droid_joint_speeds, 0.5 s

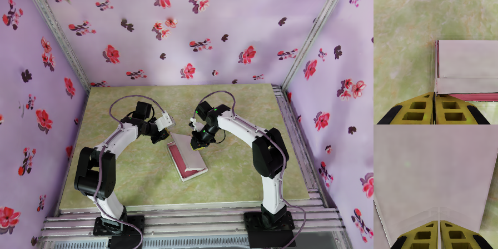R joints 33 116 94 -62 -29 13, 299 -11 105, -20 47 -86, 33 -80 -50, 0. L joints -16 97 68 -31 31 44, 368 110 129, 26 -61 -75, -92 -38 -2, 0. Camera -150 43 986, 55 -2 -84, -3 -100 1

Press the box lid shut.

[0.00, 0.00, 0.00, 0.00, 0.00, 0.00, 1.00, 0.00, 0.00, 0.00, 0.00, 0.02, -0.01, 0.85]
